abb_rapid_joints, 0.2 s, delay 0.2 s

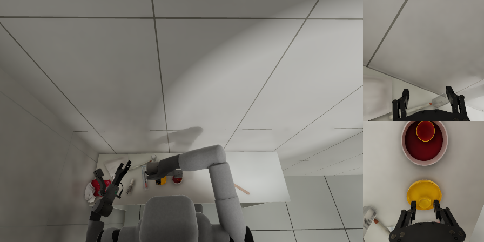R joints 101 -9 -121 -88 -80 -56 -4, 294 92 33, 0 0 -100, -100 -3 0, 34. L joints 52 30 -22 -130 -79 12 -3, 364 285 125, 94 -25 -24, -2 -73 69, 71. Camera 60 -14 1192, 48 -3 -88, -3 -100 2
T_ROB_R: MoveAbsJ [101.1,-9.1,-120.9,-87.6,-80.2,-56.4,-4.0], vmax, fine, tool0;
T_ROB_R: g_MoveTo 34.2;
T_ROB_L: MoveAbsJ [52.1,30.4,-21.7,-129.9,-79.3,11.8,-3.4], vmax, fine, tool0;
T_ROB_L: g_MoveTo 71.5;

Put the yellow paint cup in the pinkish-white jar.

T_ROB_R: MoveAbsJ [100.2,-8.9,-121.8,-87.7,-80.7,-55.5,-3.6], vmax, fine, tool0;
T_ROB_R: g_MoveTo 35.1;
T_ROB_L: g_MoveTo 72.4;
